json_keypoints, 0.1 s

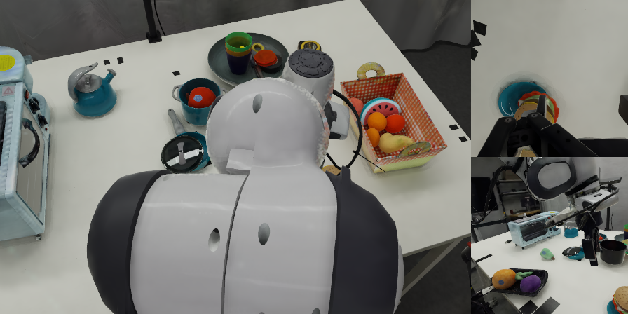R 515 -285 140, 12 -9 -99, 94 32 8, 77. Camera 38 -3 926, 55 -16 -82, -28 -96 0
{"arm": {"points": [500.4, -273.8, 258.6, 468.6, -300.5, 135.9, 560.5, -269.4, 144.0]}}

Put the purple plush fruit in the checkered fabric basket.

{"arm": {"points": [443.7, -209.5, 259.3, 408.3, -238.0, 137.7, 498.8, -197.6, 142.3]}}
